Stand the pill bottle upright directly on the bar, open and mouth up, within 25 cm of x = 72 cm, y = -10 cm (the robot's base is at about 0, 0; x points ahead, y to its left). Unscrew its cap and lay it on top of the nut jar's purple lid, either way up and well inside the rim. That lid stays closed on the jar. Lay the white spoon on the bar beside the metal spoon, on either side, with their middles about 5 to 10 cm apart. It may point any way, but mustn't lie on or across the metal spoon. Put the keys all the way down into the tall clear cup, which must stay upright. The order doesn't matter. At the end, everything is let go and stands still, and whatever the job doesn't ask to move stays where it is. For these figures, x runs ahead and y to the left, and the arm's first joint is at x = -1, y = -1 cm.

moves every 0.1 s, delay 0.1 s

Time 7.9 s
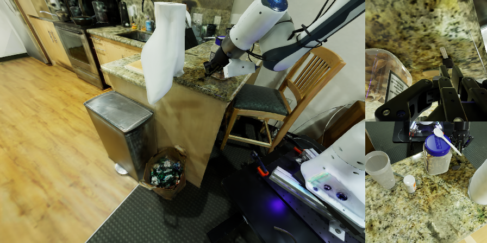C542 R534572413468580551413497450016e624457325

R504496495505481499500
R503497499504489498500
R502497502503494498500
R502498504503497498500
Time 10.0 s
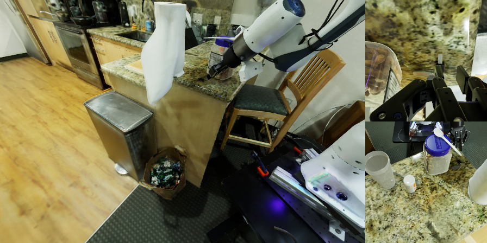C542 R537572408458578547426501433024e625457325

R488518526503508505500
R486519523501506505500
R485517516500504504500
R486516511499502504500
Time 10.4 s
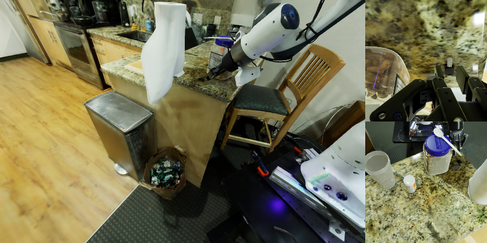C542 R537576412460575553422503437024e623458330

R489515508499501503500
R491514507499501503500
R492513508
R492510507498501502476
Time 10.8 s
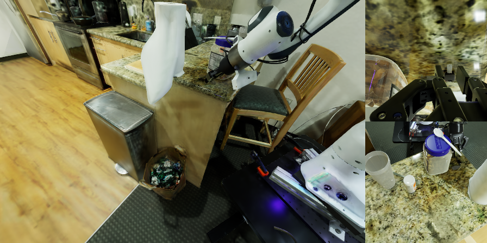C542 R536579413460574554422502438024e622459333

R492507507498500502476
R493507506498500502479
R494507506498500501488
R494507505498500501493
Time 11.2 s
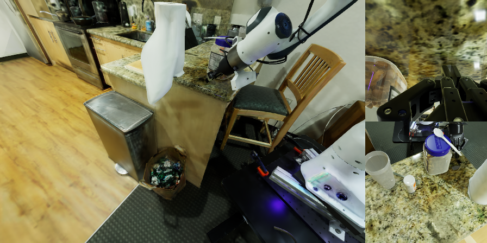C542 R535579414460574554421502438007e621459334

R494507505498500501493
R495507505498500501493
R497507503
R499507501
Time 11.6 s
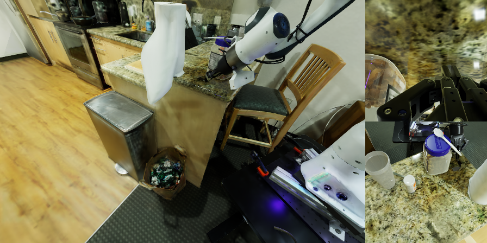C542 R534579415459574554421501438007e621460335

R501507499
R502507498
R502500497
R502494497
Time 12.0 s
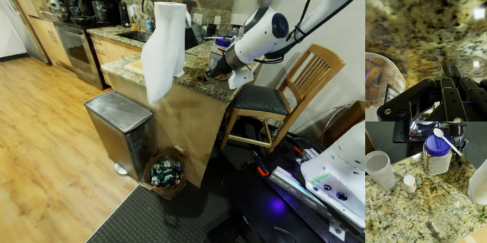C542 R533579416459574554421501438007e621460336

R501476497
R500458497500499499493
R499441496504497499493
R502437496508497499493
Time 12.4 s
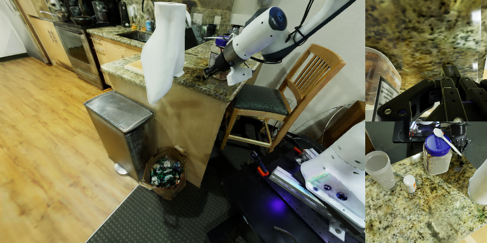C542 R530576416459576551421498439007e621460335

R503430492511496499493
R506438491510497499493
R501426488511495499494
R498415486513494499494
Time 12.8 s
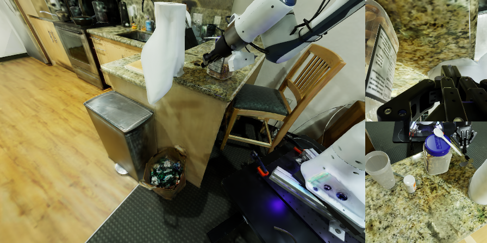C542 R527561416457573553423501436007e625457324

R497402487514496499494
R498395488513498498494
R512400501506511496494
R524407516499523494494
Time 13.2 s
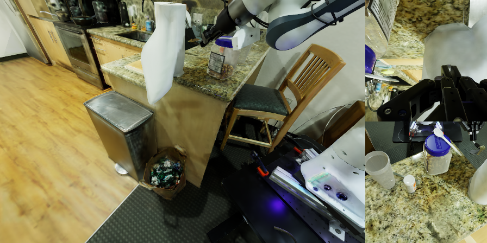C542 R524537415456567560425510435007e632455313

R537431531489535493494
R544453541482542495494
R546474547477547498494
R544486551474550502494
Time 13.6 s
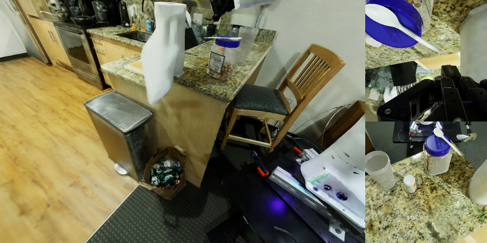C542 R536518424485575564407512464007e636456310

R542491557473553506494
R541492561473554509494
R541491562474555514494
R540489562475555517494
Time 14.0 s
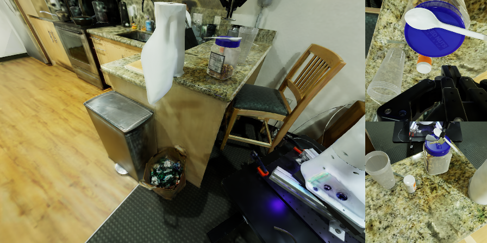C542 R552517440512589543401505516007e627457323

R540487561477556521494
R540484561479556524494
R539483561483555527494
R538481561487555529494
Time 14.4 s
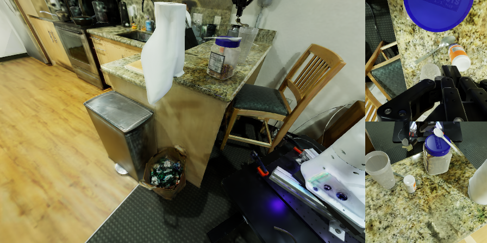C542 R569518458510598514427497568007e620463344

R537480561492554530494
R537479560495553531494
R536478557500551530494
R535477556504550529494
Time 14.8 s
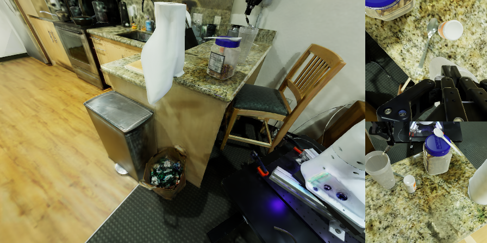C542 R585517478486599507478490597006e622470358

R526479545506541524494
R517480533507532520494
R504482515505519513494
R495483502503510508494
